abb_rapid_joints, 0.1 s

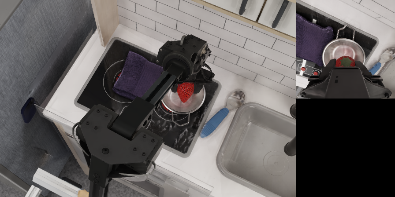R joints -2 22 7 0 60 -29, 359 -6 63, 1 0 -100, 43 -90 1, 38. Camera 3 -106 849, 34 18 -92, 47 -88 0
MoveAbsJ [-1.9,21.6,7.4,-0.3,60.3,-29.0], vmax, fine, tool0;
g_MoveTo 37.6;

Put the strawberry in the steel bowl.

MoveAbsJ [-0.5,24.4,8.7,-0.6,57.4,-28.2], vmax, fine, tool0;
g_MoveTo 28.0;
